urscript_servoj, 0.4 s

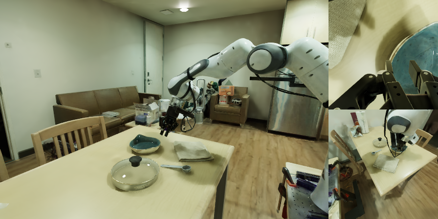R joints -2 43 -9 -85 41 129 -8, 751 -39 89, 20 39 -90, 38 82 43, 31. Camera 232 762 461, 53 -82 -23, -84 -55 1
servoj([-0.0331, 0.7584, -0.1607, -1.4753, 0.7115, 2.2523, -0.1368])
rq_move(166)

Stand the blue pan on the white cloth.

servoj([-0.0989, 0.8649, -0.1347, -1.3331, 0.7640, 2.2167, -0.1355])
rq_move(167)
